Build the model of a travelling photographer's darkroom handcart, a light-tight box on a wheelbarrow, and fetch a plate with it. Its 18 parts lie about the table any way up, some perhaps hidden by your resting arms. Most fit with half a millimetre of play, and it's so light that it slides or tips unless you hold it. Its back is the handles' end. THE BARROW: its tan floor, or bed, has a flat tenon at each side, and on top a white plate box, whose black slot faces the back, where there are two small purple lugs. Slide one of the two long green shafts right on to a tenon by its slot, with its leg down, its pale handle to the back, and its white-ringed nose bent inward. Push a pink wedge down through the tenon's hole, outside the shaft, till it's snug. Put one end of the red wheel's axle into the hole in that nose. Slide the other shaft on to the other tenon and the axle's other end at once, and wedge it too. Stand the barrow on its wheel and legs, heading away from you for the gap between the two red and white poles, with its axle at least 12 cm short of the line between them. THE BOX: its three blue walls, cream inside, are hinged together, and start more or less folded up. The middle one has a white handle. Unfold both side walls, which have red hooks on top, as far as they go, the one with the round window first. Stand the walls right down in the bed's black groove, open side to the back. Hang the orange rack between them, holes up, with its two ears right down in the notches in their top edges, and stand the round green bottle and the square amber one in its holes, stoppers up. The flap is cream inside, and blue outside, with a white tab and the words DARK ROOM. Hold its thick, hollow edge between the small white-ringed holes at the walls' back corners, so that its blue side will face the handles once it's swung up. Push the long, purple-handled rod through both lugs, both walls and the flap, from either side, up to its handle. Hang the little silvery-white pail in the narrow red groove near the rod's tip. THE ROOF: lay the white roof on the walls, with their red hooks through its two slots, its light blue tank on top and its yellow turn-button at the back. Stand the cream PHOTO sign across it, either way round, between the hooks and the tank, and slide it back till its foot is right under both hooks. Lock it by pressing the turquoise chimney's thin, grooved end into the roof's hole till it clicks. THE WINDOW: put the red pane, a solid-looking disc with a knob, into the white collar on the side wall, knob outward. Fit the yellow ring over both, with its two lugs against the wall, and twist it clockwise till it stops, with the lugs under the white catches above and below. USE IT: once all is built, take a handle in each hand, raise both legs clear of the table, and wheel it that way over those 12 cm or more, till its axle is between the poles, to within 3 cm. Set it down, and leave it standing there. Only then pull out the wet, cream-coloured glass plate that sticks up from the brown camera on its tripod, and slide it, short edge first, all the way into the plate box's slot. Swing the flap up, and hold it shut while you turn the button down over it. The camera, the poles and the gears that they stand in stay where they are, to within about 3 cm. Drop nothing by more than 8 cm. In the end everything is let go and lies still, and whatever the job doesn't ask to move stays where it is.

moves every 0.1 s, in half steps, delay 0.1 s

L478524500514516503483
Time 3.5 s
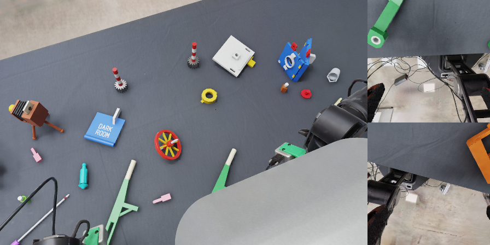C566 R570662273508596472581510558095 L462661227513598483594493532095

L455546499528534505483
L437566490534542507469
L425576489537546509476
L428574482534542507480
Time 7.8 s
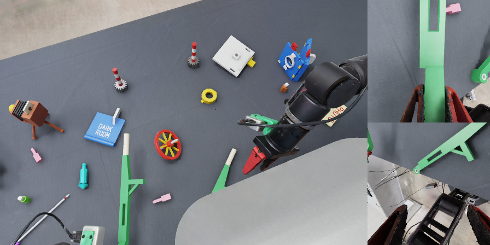C566 R535645282454576454576561524053 L463673241543581539589454497018

R397446530477524540495 L586418569512482434490
R403450528479522537500 L583418568509486430490
R408456525479522535500 L583416566510492426490
R430468517485516526500 L579418556505496422490
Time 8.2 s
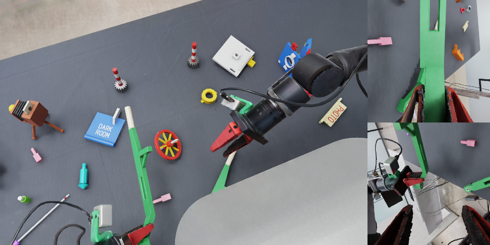C566 R515633288427552456557582502045 L481656256570549552556417502018

R451480510489510517500 L576420546504502420490
R474490505494504509500 L562430534501506423490
R491498501 L538460513498508452490
L538460502504514452490
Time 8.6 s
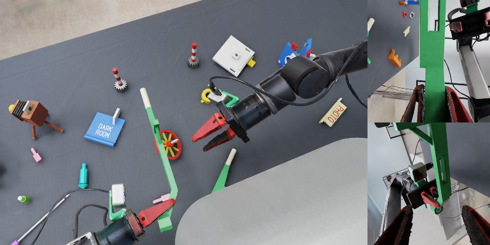C566 R507629290419541457548588493045 L493641265584508553507400503018

L536448502499518437490
L538450498495522433490
L526466493496518451490
L516478492497514464490
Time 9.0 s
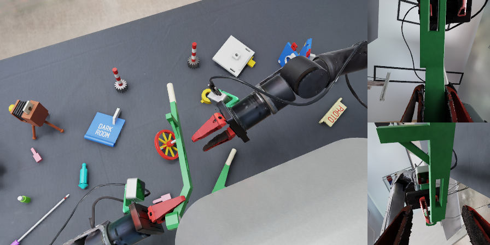C566 R507629290419541457548588493045 L499632264586474543468405506018

L506488496500506483490
hold
hold
hold
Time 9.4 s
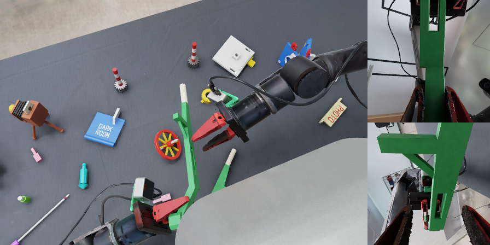C566 R506629290419541457548588493045 L501630264585465540458410509018

hold
R489508491499502502500
R480516481499502504500
R473522472498500506500
R470522473
R473518476497500503494
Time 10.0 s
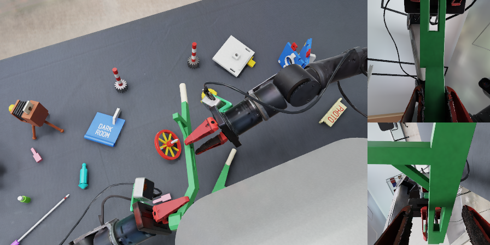C566 R502632289417538459545589491045 L501630264585464540458410508018

R475514481499500502494
R484510487
R489506489
R493504495
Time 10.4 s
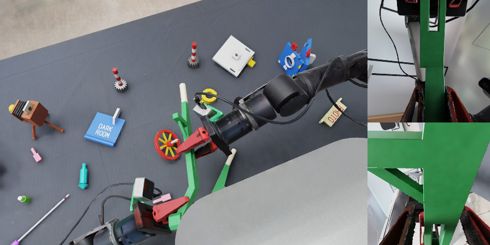C566 R498634285416537459544589491040 L501630264585464540458410508018

R497502497
R500500500498500499461
R502500501498500499461
R502502501500500500476
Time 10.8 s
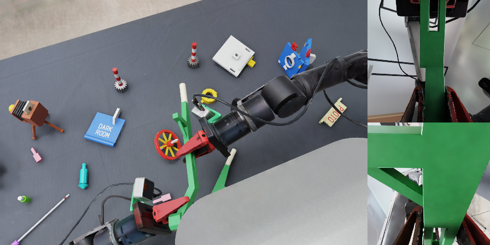C566 R497635285417537459544589491024 L501630264585464540458410508018

R502502501500500500477
R502500501500500500477
R500500500500500500477
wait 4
L500500500500500500514
L500500500500500500514
L500500500500500500511
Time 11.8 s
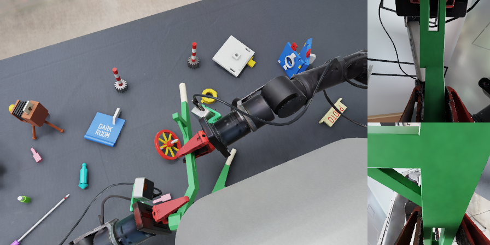C566 R497635285417537458544589491024 L501630264585464540458410508019

hold
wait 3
L484508491
L467516485
L454524481
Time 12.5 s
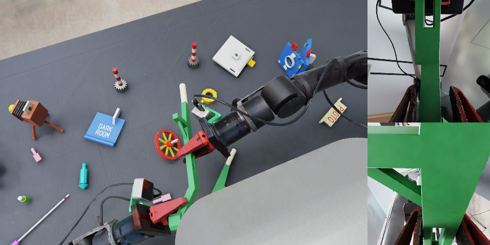C566 R497635284417537458544589491024 L499630262584463539457410507030

L449528482
L461522484
L472518489
R522524498506498479490 L485510494
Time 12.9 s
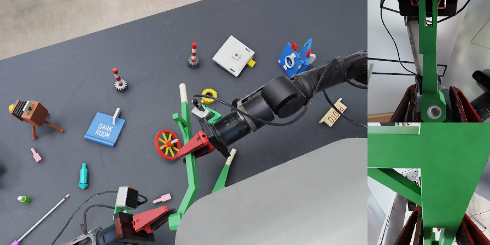C566 R497635284417537458544589491024 L492633260584463539457410507030

R545546496514494456490 L494508498
R555568531505508444490 L499504497
R554580563495522442490
R550598580485534440490
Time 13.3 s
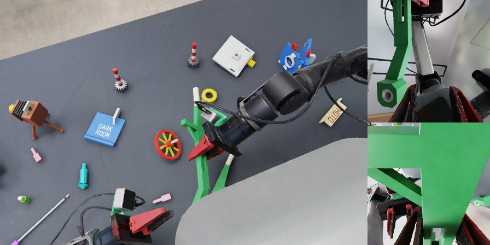C566 R504644286429558461565575494024 L490634259584463540458410507030

R542602588478544442490
R536608581476544443490
R530610575478540443490
R527602567481534445490
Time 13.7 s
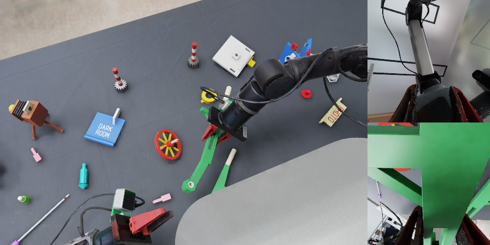C566 R515667306452583470585535461024 L490634259584464540458410507030

R525594562484528448490
R514570545490520461490
R505550530495512474490
R500524511498504488490
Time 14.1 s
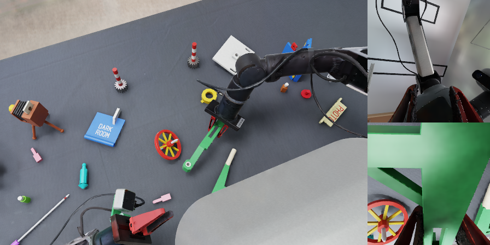C566 R521684319475592469582504443024 L490634259584464540458410507030

R496508500
hold
hold
hold
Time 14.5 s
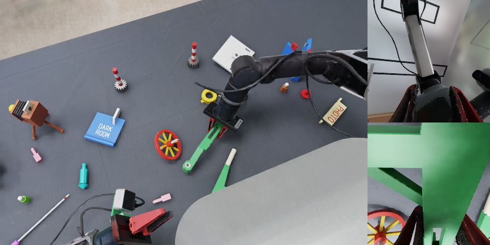C566 R521687319477592468582500442024 L490634259584464540458410507030

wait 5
R500516500499500502490
R498532499498500506490
R499536497
R500538494497502503490
R497524497
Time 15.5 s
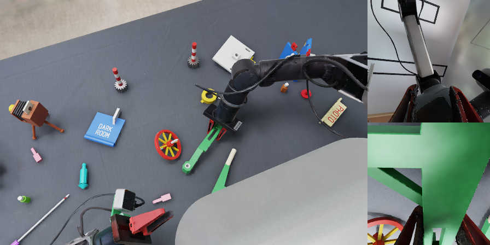C566 R521692319476591467581501442024 L490634259584464540458410507030

R498512499
R497506501
R499502502
R497502501
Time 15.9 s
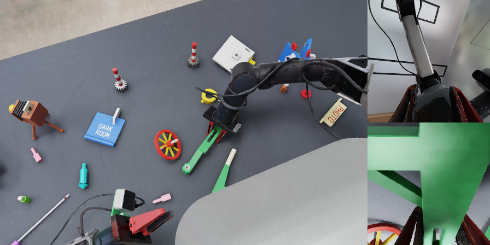C566 R520693318475591467581500441024 L490634259584464540458410507030

hold
hold
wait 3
R500502500502500501514 L468510526492484514500
R502502501500500500514 L436518552484470528500
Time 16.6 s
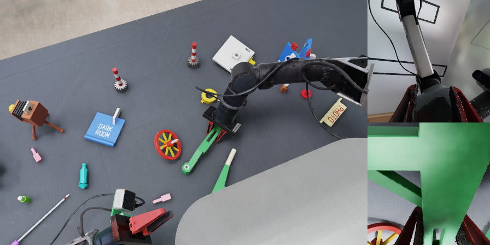C566 R520693319475591467581501441024 L490634259584464540458410507030

R503502499500500500511 L400532561476458544500
L382536562475454552500
R509478506 L369546546470458557500
R513460512 L368550533470464559500
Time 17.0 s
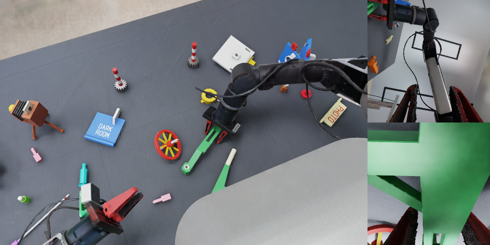C566 R520694319474591468581502441036 L471644270575500566485403517030

R518448525 L366556522469470561507
R519438538504502500500 L367560513468474563507
R522434557512508503500 L369560514473484567506
R525432572517512505500 L380564510463488559500
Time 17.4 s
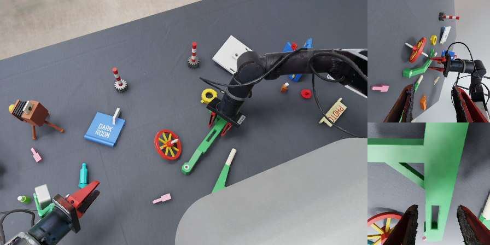C566 R523685323474591469580503441036 L446657274550544575523410538037

R528434585519516506500 L377558526470488559505
R528438587521518506500 L380548542479494563500
R522452569517514505500 L387542560481496559500
R517464550512510503500 L393536573482498560500
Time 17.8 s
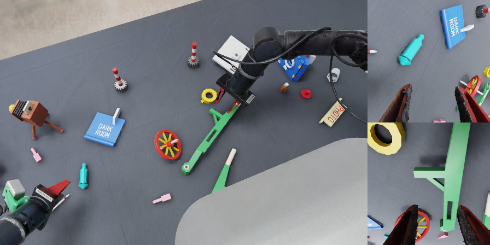C566 R527675336469593481575512435036 L423669276523573565548434558042

R509480525506506502500 L403532590485500559500
R504490512 L410530600485502559500
R502496505 L428542592477506551500
R501496503 L444554581471508546500
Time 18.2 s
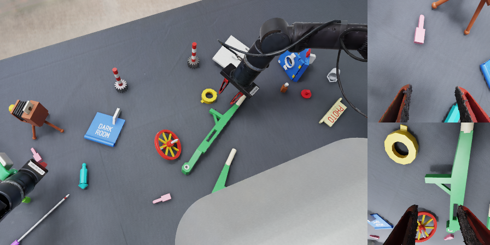C566 R529671342467594487572516433036 L397679291483584551570474567042

R499496502 L470552553473510530500
R501496503 L491546529477510514500
R501496503 L496526509487504506500
L500512500
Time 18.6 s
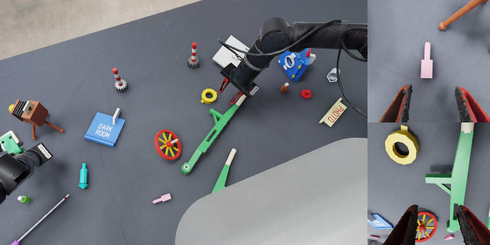C566 R529671342467594487572516432036 L390687301469586540577498564042

L504504500
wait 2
L491518505
L484536513
L484544517500500500494
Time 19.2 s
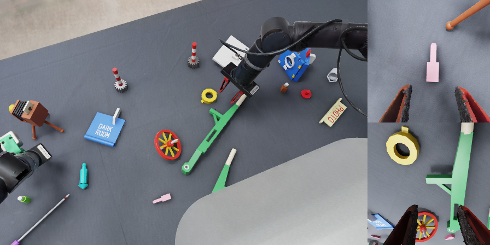C566 R529671343467594487572516432036 L388689300467587537576501565042

L490544520500502500494
L496532516501502498494
L499520513
L501508507
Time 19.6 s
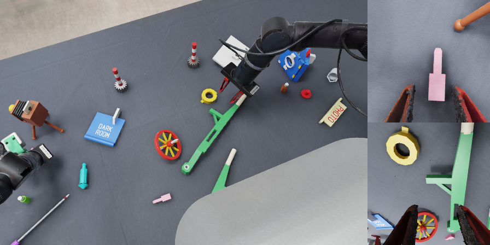C566 R529671343467594487572516432036 L385697303468587537576500565035

L502504505
L502500505502502501465
L503500503502502501465
L503500503500502500480
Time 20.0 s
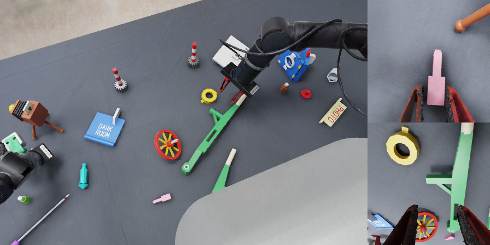C566 R529671343467594487572516432036 L384698303468587537576500565018

L501500503500500500485
L503500503500500500485
L504500501500502500485
L504500501
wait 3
L503476499
L502452494
L530444484489510496490
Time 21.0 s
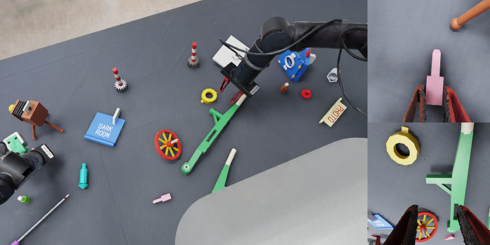C566 R529671343467594487572516432036 L385698303468587538577500564016

L547440480479518494490
L592452492477534488490
L623460506479546487490
L637464523487554488490
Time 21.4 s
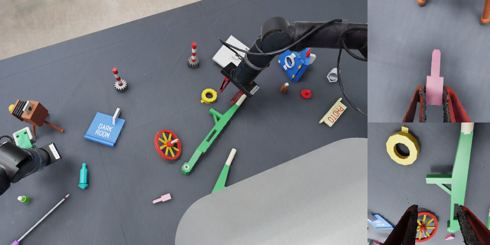C566 R529671343467594487572516432036 L400688300481594529587503548016

L638462536496556490490
L635464544504554491490
L636464548509554493490
L638468549513554494490
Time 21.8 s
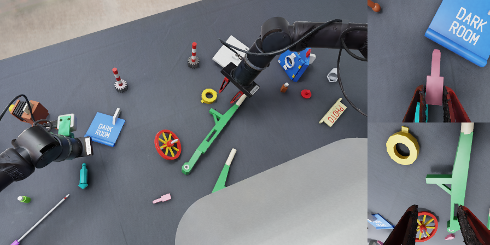C566 R529671343467594487572516432036 L427683306498595530599498511015

L639470550517552496490
L640480548517550494490
L641486546517550494490
L640494543517548496490
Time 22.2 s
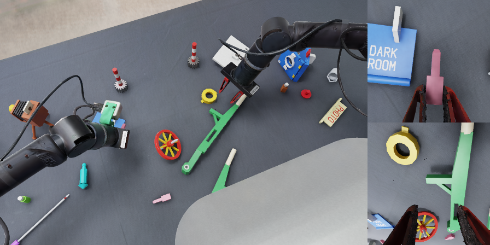C566 R529671343467594487572516432036 L454678316515592537596495474015

L642500542519548497490
L642516538514546497490
L643530532512542498490
L633546523506536500490
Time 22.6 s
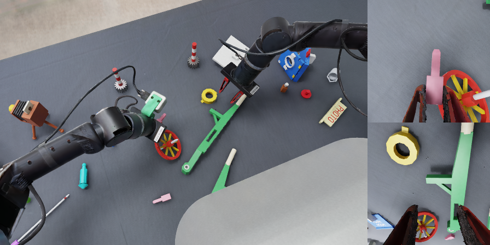C566 R529671343467594487572516432036 L481679324529586541582499443015

L623558515502532501490
L589554508497522501490
L561544503496514500490
L529522503498506499490
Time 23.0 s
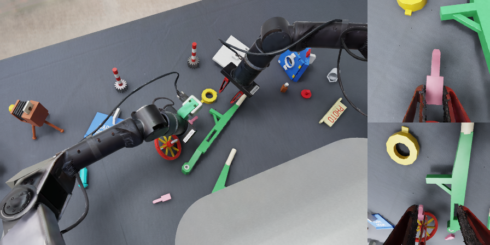C566 R529671343467594487572516432036 L502689328536586535569501428015

L506508500
L496502500
L494500500
L494500500
L494500500
L494502500
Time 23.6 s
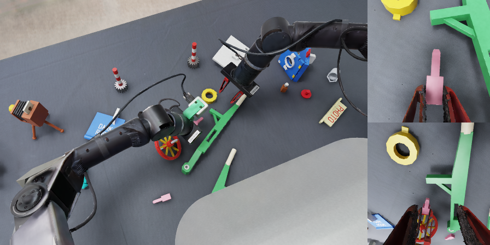C566 R529670343467594487572516432036 L504690328537586534568500426015

L496500500
hold
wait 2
L500516500499502502490
L499532502499502504490
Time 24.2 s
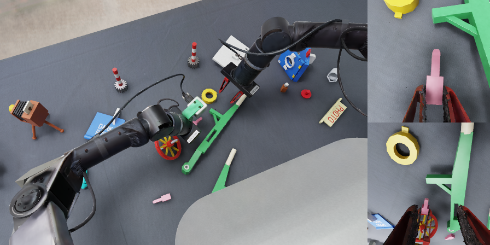C566 R529670343467594487572516432036 L503691328537586534568500426015

L500538500
L508536497
L509522499
L504514500
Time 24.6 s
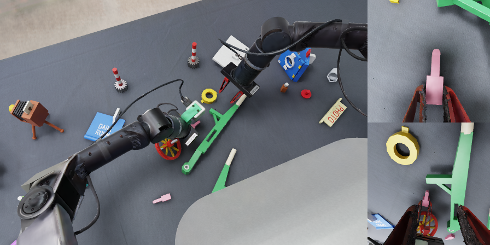C566 R529670343467594487572516432036 L502697328536587533568500427015

L506504502
L504502501
L504502501
L504502501
L504502500
L504502500
hold
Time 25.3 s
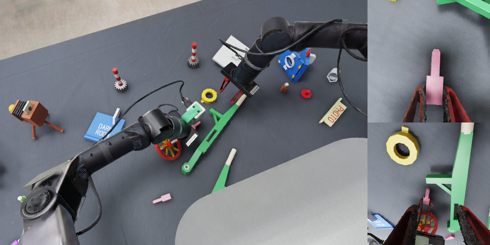C566 R529670343467594487572516432036 L503698328536587533568500427015

hold
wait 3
L500502500497500501514
L498502499497500501514
L500500500500500500511
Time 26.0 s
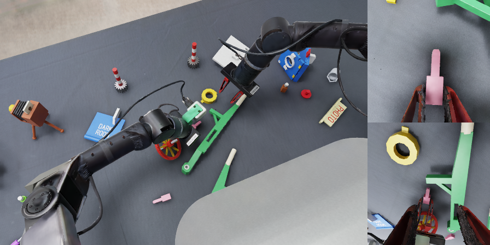C566 R529670343467594487572516432036 L503698328536587533567500426022

hold
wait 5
L490480494
L480460485
L464440483498494499500
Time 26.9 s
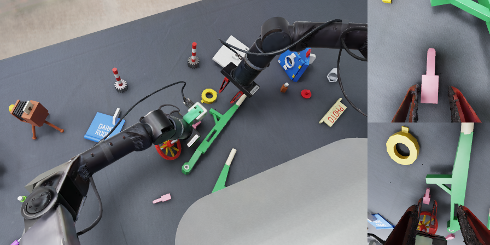C566 R529670343467594487572516432036 L504697326537587532567500426028

L451424489500490500500
L426412490498480499508
L408406489497470497508
L384412488497458497512
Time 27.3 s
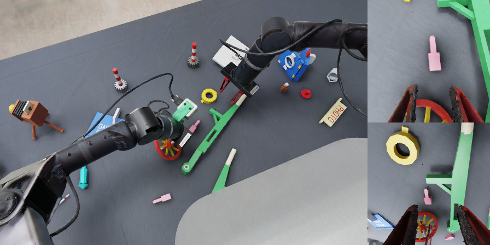C566 R529670343467594487572516432036 L495683322535587533574495433033

L372422485500452496508
L364442480501448496512
L358456477501446496509
L354478476504444495513
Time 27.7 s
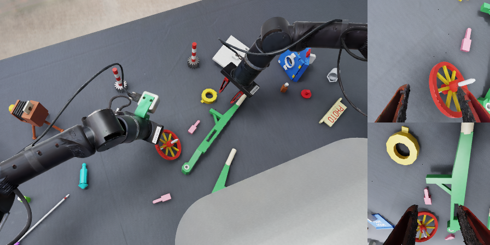C566 R529670343467594487572516432036 L476671319528587540590490458046

L353492473505442498509
L355508469507444499512
L359516469510448502508
L362528462510450502511
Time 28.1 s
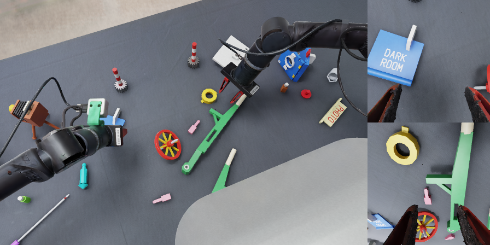C566 R529670343467594487572516432036 L446669314509584553599489501063

L366532459509452504508
L365534454510454506510
L366532452510458508506
L367532444510460513505
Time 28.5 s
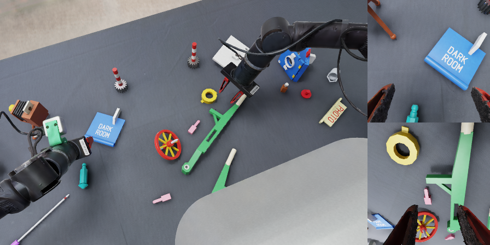C566 R529670343467594487572516432036 L420675307488580559594490532076

L369528441512460513500
L371526435511464515500
L371520431510464517500
L374512428513466520500
